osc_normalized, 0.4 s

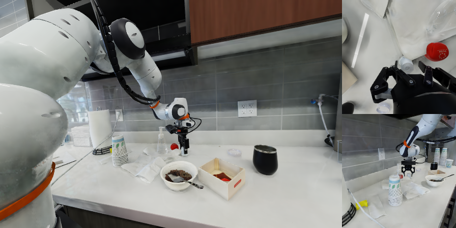R 653 -35 25, 0 0 -100, 75 66 0, 74. Camera -12 -311 350, 88 46 -11, 46 -89 -8

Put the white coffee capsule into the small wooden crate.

[0.003, -0.037, 0.017, -0.004, 0.001, -0.003, 0.35]
